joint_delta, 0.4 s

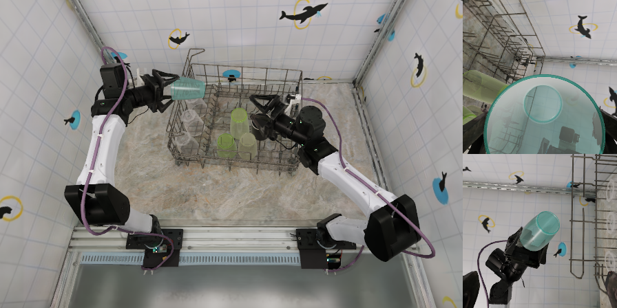R joints 28 70 49 21 -26 87, 327 -52 337, 60 80 0, 6 -5 -100, 95. L joints 2 85 86 -33 47 -63, 404 201 351, 61 -71 -35, 20 -29 94, 75. Camera -177 -10 954, 49 4 -87, 1 -100 -4

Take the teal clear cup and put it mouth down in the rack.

R529506487531557540501 L337407231983418177459
